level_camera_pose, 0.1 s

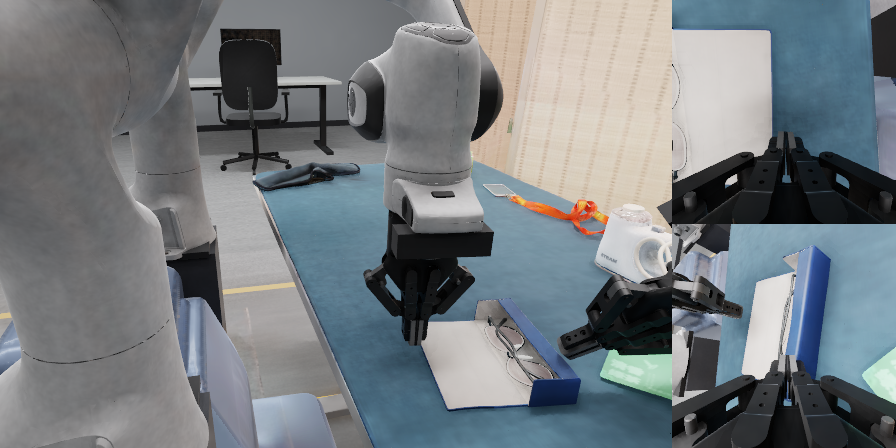R 259 296 408, -70 66 28, 72 67 20, 1. L 95 318 466, 0 100 0, -100 0 -9, 1. Camera 353, 0 37 93, 100 0 0
R565574352430566528572567520001 L524579367500600500400500491001

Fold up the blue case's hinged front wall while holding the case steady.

R565575352430566528572567520000 L523581366500600500400500491000
